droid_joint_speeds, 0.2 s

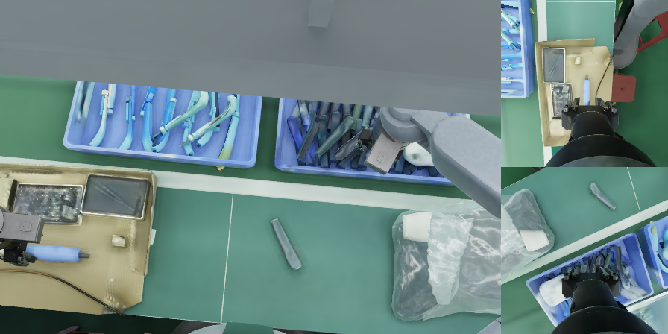R joints -133 -43 91 95 -2 21 -65, 503 -229 113, 9 1 -100, 41 91 4, 39. L joints 154 -20 -119 -124 3 17 85, 229 454 127, 0 4 -100, -100 -2 0, 48. Camera 115 -4 1154, 31 3 -95, 10 -99 0

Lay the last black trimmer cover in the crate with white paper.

[0.08, 0.03, -0.02, 0.67, -0.21, 0.15, -0.01, 0.62, 0.00, 0.00, 0.00, 0.00, 0.00, 0.00, 0.00, 0.53]
